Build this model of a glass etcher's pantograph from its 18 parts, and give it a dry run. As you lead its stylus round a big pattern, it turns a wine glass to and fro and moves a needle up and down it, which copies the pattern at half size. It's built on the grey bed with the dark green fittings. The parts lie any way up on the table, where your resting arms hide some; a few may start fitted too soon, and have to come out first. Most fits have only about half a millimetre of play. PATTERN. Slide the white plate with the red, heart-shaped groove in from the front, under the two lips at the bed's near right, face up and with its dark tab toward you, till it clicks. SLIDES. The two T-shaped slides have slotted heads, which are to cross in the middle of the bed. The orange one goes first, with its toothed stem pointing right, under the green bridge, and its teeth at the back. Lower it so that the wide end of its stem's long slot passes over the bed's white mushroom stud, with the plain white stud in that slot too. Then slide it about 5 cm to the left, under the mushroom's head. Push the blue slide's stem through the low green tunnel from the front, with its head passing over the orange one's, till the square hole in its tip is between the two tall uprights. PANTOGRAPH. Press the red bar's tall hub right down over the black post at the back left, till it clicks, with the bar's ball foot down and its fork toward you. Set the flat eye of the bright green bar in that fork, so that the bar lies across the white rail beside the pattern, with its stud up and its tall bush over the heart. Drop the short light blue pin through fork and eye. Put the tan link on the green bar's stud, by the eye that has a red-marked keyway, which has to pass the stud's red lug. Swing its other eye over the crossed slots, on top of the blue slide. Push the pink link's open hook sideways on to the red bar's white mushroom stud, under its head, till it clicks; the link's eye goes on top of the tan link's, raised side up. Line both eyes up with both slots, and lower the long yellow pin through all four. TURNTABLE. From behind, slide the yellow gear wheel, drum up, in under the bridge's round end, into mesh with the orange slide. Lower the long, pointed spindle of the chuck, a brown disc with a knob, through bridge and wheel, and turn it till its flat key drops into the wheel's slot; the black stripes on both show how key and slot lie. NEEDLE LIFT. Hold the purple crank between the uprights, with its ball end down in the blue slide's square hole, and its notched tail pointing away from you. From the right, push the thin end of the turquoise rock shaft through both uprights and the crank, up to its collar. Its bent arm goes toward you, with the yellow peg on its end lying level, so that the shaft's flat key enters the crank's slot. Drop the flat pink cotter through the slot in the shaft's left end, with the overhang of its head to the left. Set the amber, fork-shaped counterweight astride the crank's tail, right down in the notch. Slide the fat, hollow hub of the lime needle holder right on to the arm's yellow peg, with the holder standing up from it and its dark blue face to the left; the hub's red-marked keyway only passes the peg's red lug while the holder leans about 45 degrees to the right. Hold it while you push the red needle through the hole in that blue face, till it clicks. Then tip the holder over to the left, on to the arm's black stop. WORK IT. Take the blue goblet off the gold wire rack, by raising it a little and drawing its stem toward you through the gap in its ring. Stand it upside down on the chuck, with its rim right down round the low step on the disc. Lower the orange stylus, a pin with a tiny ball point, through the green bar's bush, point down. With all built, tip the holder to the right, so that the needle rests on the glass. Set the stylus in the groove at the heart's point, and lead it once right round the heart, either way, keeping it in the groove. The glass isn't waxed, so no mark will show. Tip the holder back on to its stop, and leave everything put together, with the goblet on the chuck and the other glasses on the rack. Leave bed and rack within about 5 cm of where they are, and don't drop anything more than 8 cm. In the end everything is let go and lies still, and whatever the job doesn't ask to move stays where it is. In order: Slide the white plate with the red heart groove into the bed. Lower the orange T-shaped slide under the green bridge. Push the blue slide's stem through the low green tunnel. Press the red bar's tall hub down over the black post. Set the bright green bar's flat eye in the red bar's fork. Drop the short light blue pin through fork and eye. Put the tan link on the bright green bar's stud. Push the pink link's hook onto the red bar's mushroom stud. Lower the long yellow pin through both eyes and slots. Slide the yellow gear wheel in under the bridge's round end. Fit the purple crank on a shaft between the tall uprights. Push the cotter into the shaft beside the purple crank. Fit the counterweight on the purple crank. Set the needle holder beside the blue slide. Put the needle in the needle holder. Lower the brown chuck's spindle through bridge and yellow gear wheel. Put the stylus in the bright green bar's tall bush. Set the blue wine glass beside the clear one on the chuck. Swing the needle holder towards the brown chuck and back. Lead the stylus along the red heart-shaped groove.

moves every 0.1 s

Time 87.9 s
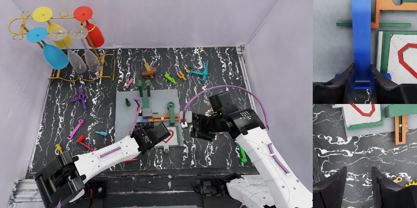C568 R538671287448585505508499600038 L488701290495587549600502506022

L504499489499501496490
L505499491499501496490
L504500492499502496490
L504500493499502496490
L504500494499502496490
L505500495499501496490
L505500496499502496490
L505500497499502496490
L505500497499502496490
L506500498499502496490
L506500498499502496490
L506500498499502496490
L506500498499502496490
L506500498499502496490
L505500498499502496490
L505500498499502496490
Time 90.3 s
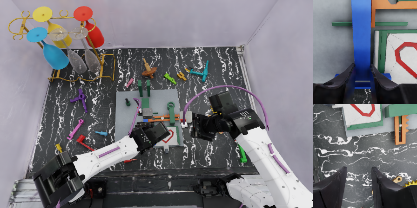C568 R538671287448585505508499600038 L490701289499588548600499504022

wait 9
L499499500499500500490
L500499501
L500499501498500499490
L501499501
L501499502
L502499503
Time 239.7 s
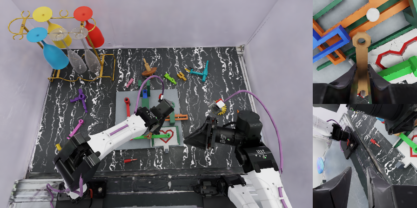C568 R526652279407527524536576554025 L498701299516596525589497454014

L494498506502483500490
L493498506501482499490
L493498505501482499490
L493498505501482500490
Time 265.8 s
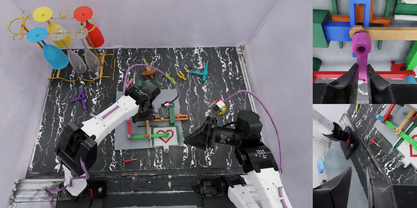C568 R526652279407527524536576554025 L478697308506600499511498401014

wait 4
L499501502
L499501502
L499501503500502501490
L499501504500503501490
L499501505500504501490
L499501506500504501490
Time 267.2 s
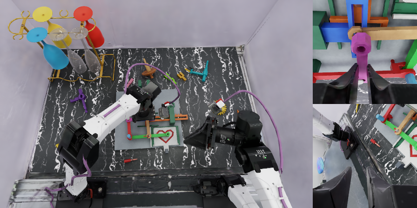C568 R526652279407527524536576554025 L478697308505600496509496401014

L500498521508504499490
L500497523509504499490
L500497523509503499490
L501497522509503499490
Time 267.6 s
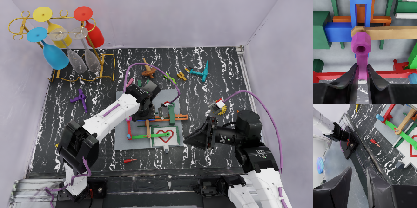C568 R526652279407527524536576554025 L478697309506600497508497400014

L501498515507502500490
L501499510505502500490
L501499508504501500490
L501500504503501501490
L501500502501501501490
L501501499
hold
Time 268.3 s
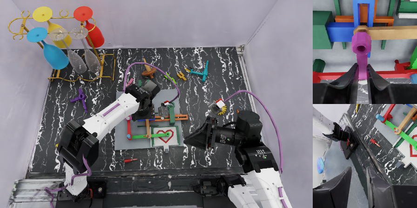C568 R526652279407527524536576554025 L478697310506600497508497400014

hold
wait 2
L501501499501501501530
L500501499500501501530
L500496499501500500527
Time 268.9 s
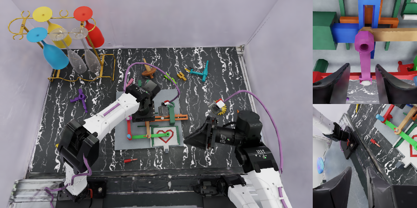C568 R526652279407527524536576554025 L478698311505600499508499400041

L498491496500500499500
L498482495502500497500
L498475494503500496500
L498471493504500496500
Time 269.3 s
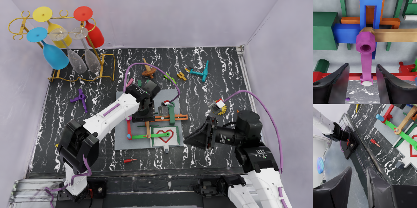C568 R526652279407527524536576554025 L478697312506600501508500400042

L498467494504500495500
L498473494503500496500
L497481493501500497500
L497487492
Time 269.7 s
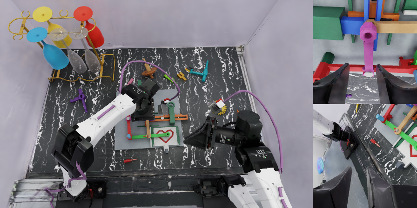C568 R526652279407527524536576554025 L478693312509600505507504400042

L497488492
L498488492
L498488492
L498489492
L498491493
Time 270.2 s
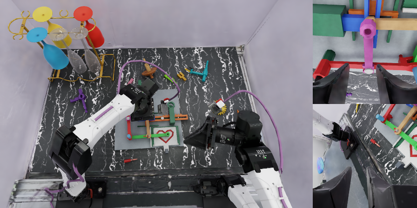C568 R526652279407527524536576554025 L478690312510599506507506400042

L498496494
L498501494
L499503495
L500503497
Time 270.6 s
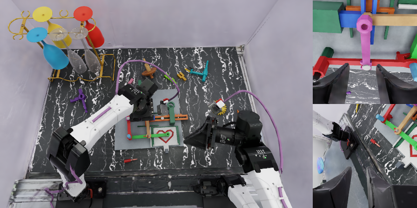C568 R526652279407527524536576554025 L478689311510599505507504400042

L501502499
hold
hold
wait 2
L496501500500497500495
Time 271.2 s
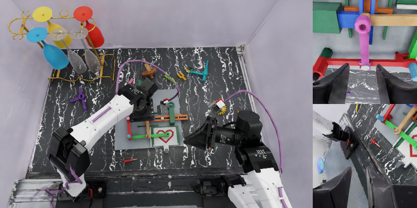C568 R526652279407527524536576554025 L478689310510599505507504400042

L492501498500494500495
L484502495500489500500
L477499494502484499500
L470494496504478497500
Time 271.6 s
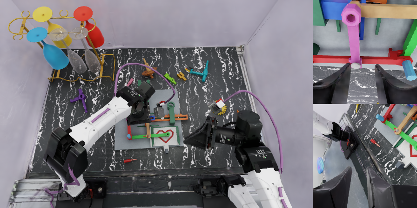C568 R526652279407527524536576554025 L472692306508600501515500401038

L467492498506474496500
L466492499507472496500
L465495499507471496500
L465497499507470497500
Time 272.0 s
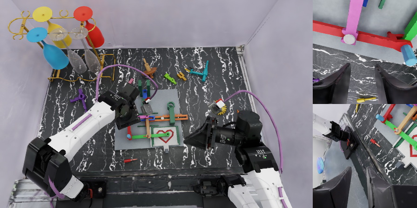C568 R526652279407527524536576554025 L461691302509599504539500408038

L464498500507470498500
L464497501507470498500
L463498500507470499500
L462498500507470499500
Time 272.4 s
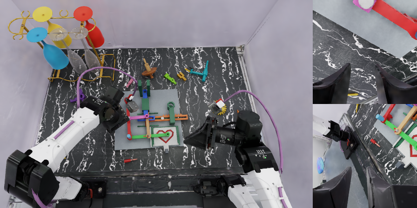C568 R526652279407527524536576554025 L450690298509599509563501422038

L461498499507470500500
L461498500507470500500
L460499500507470500500
L460499499507470500500
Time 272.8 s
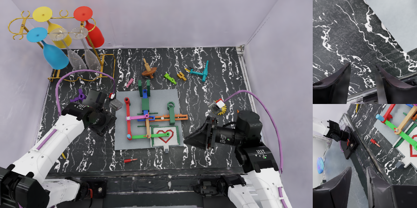C568 R526652279407527524536576554025 L438690294508599513582501443038

L460500498506471500500
L460499498506471500500
L459500499506471501500
L458500498505471501500
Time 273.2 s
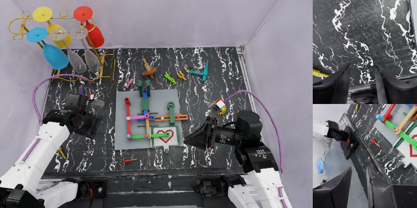C568 R526652279407527524536576554025 L426690291505598517595501468038

L458500498505471501500
L458500497505472501500
L458501496505472501500
L457501496505473502500
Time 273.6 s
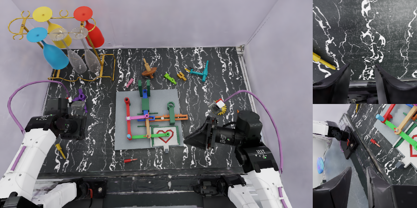C568 R526652279407527524536576554025 L414690287501598519600500496038

L457500496504473502500
L456500496504473502500
L456501496504472502500
L458501496504473502500
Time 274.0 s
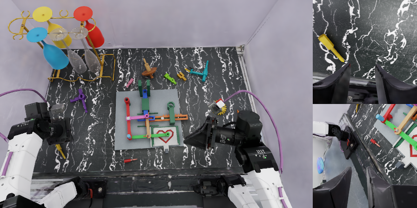C568 R526652279407527524536576554025 L402690284496598520597499524038

L462501497504476501500
L471500500504483502500
L475500501503486502500
L478500503503488502500
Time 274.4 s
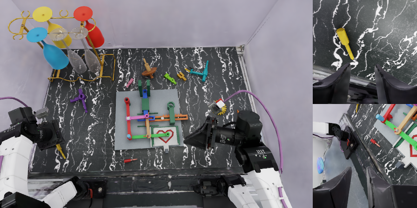C568 R526652279407527524536576554024 L394690281492598520591499541038

L478500503503488502500
L482500505503490502500
L484500506503492502500
L485500507503492502500
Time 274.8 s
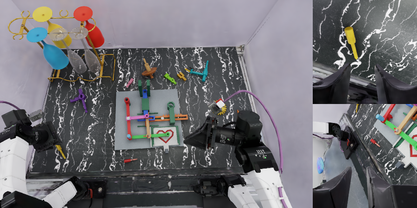C568 R526652279407527524536576554024 L391690279491598520587498548038

L483501507503492501500
L483501507503492501500
L483500507503492502500
L483498508503492502500
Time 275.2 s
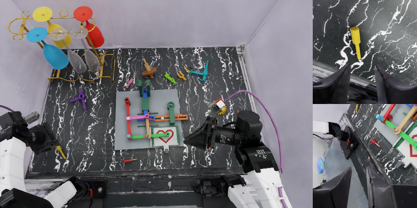C568 R526652279407527524536576554024 L388691278491598519584497554038

L485498509503494502500
L486498510503496503500
L488497511503497503500
L489496512503498503500
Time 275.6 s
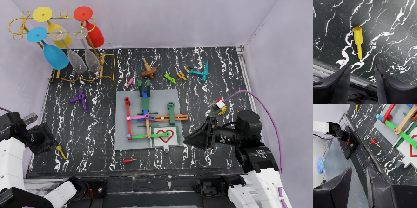C568 R526652279407527524536576554024 L387692278491598519583497556038

L489496511503498503500
L489496511503498503500
L489495511503498503500
L491495509503498503500
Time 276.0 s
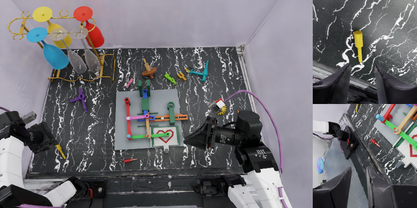C568 R526652279407527524536576554024 L386691280490597520582497557038

L494496506502499502500
L497499501
hold
hold
